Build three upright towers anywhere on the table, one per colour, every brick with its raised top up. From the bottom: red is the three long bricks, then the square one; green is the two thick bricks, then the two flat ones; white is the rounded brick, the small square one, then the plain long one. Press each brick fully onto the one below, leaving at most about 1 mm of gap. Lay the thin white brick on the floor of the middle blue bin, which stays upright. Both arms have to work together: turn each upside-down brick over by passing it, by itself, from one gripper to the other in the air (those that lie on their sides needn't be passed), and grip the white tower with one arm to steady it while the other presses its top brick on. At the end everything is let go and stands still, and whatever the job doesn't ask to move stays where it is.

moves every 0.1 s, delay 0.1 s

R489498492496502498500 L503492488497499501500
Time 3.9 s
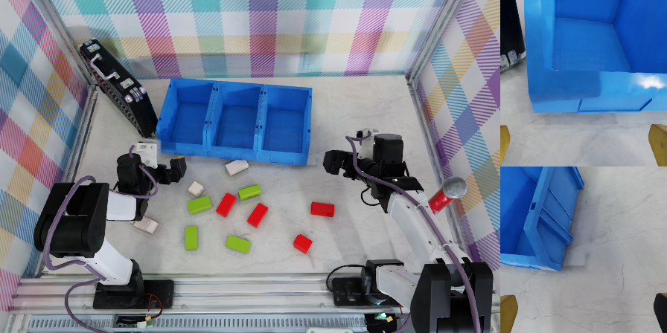C560 R556704371472566570594532507095 L430723387525544586597483481096

R478496484491504497500 L505484477494498503500
R469494477488506496500 L508475467491497504500
R470486476488510495500 L509474463490496505500
R475483477488514494500 L506485458485494505500
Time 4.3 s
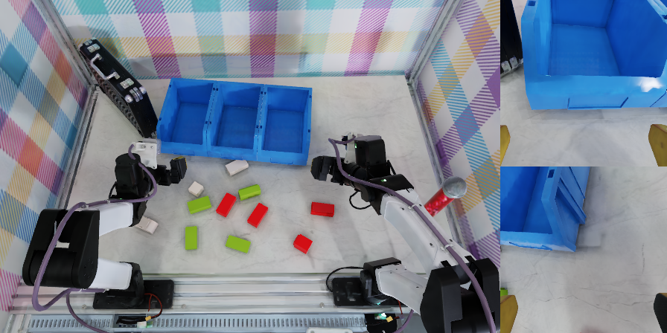C560 R547705366473573563595530506095 L433714381524546586597486481096

R489487483491513495500 L501499468484494504500
R491492482489514494500 L500496469484493504500
R489496479486514493500 L500488469485493505500
R477493475485513492500 L504476464487493505500
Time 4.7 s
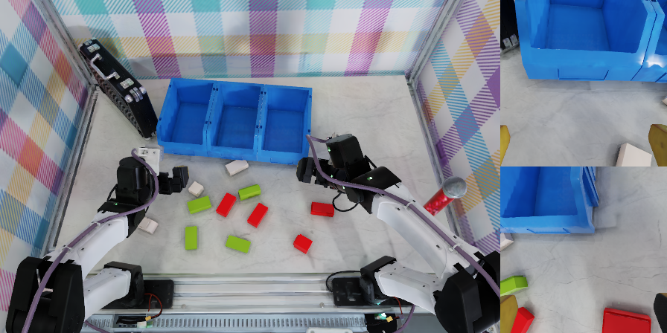C560 R536702359481581555597525496095 L436711369519559579598488486096

R485492481489512494500 L501477473491494504500
R489494480489513493500 L498481470489493505500
R488495477487514492500 L497485465487492506500
R480492474486513491500 L501477460487492506500
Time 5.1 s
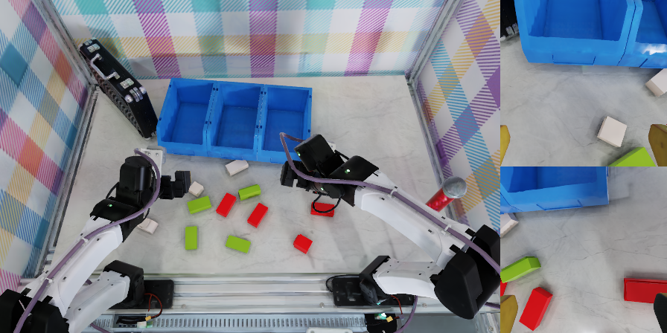C560 R528700354487587547597521488095 L438705362515565575599490488096

R487493479489511493500 L498478470492492504500
R491494478489512492500 L494479469491491505500
R491494477488512491500 L492482468490491506500
R486493477488510490500 L495477467491492505500
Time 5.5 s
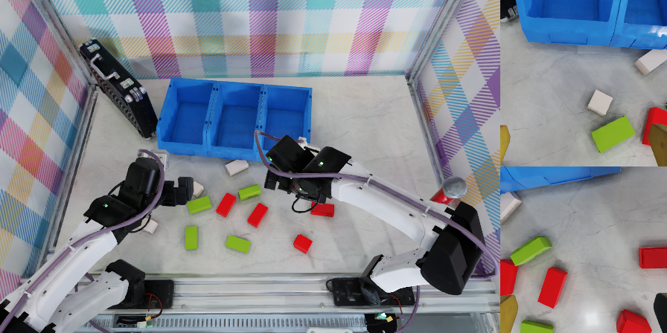C560 R519698348493592537597516479095 L441699352511572568599493491096

R489494478489509491500 L494478471493492505500
R500496482492508492500 L490486478494492504500
R503496484493507493500 L489490481495492505500
R502496485493505493500 L490490484495493504500
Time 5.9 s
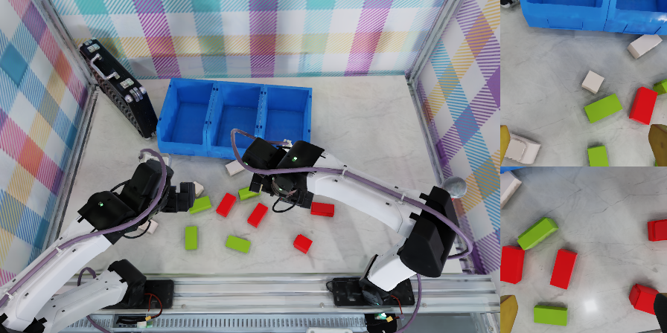C560 R512697344499595530596510473095 L443694345507577563600495494096

R499496486493504493500 L493487486497494504500
R499497486493503494500 L493486489498494503500
R501497486493503494500 L493488489498495503500
R501497486493503494500 L493488490499495503500
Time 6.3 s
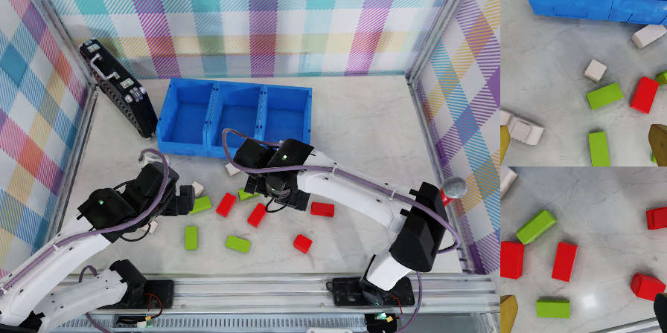C560 R509696342502596527595507469095 L443692341504580560600497497096

R500497486493503495500 L494488490499496503500
R500498486493502495500 L494488491499496503500
R503498488494502495500 L493489494500496503500
R505498490495501495500 L492491496501496503500
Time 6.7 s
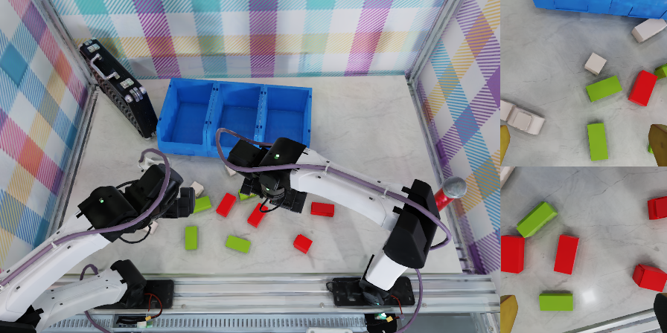C560 R507696340503597523594505467095 L444690338503582557600498499096

R507498491496501495500 L492492497501497502500
R507498492496500495500 L493492498502498502500
R507498492497500495500 L493491499502498502500
R506498492497500496500 L494491499502498502500
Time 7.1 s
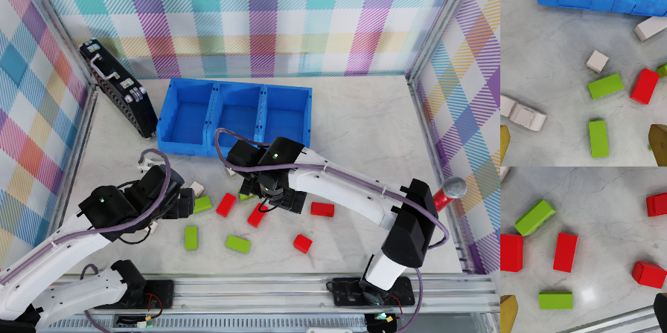C560 R507696340504597522594504466095 L443690338501582557600499499096

R506499493497500496500 L495492500
R506500495498500497500 L496495500
R504500497 L497498499
R502500498
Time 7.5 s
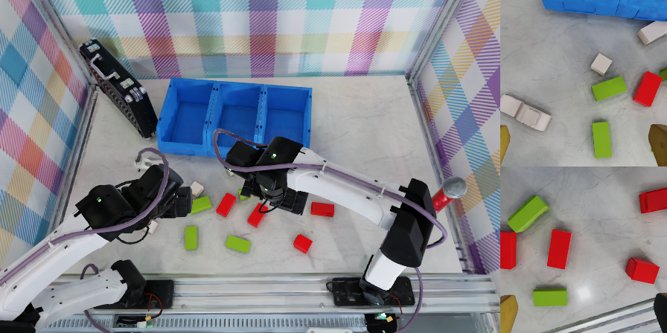C560 R509695338507598520594500466095 L442689338499581558600501501096

hold
hold
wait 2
R505499503501497503500 L511506501497503500500
R510498506502494506500 L522513502494506501500
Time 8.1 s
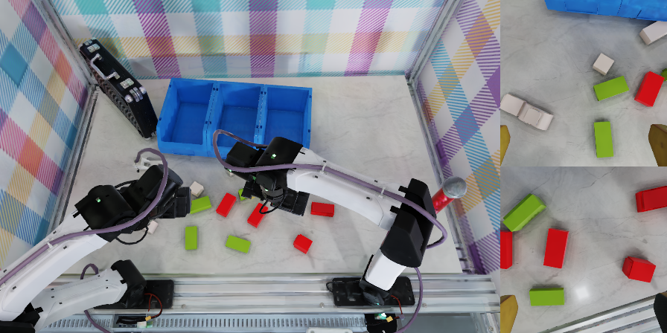C560 R509695337507598520594500467095 L441688338499581558600501501096

R517497508503491510500 L534521504490509502490
R519494511505489514500 L542526505487511502490
R515492513506488516500 L543524505488511499494
R510492514507486516500 L546523504488512498487
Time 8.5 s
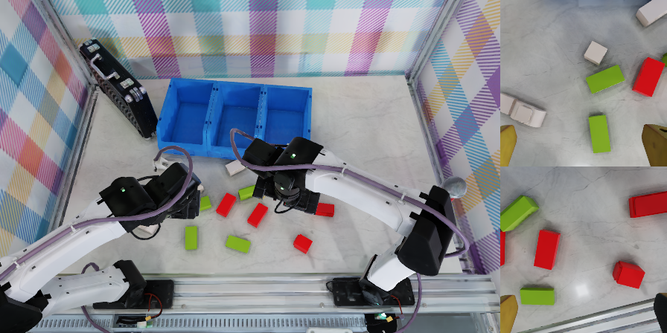C560 R516695338501598520596505471095 L448694338496586550600508494087

R509495514507484516500 L548521503488512497487
R508496514507484516500 L548523504488513498493
R509494514508483516500 L548526503487514498487
R508492514509483517500 L548526502486514498488
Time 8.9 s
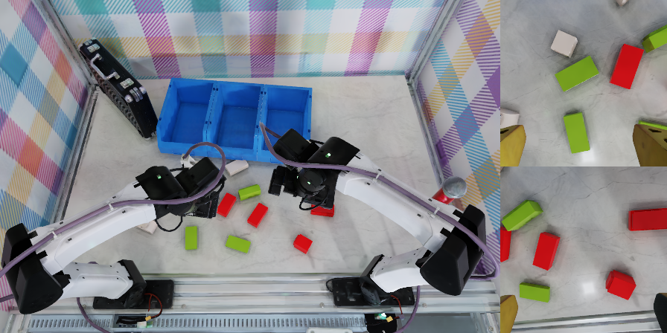C560 R523694340488597521597516481095 L460701340498592540598509485072

R507492514509483517500 L548525501486514498493
R507492514509482517500 L548526501486515498494
R506492514510482517500 L547527499485515499494
R505492513510482517500 L545527498485515499500
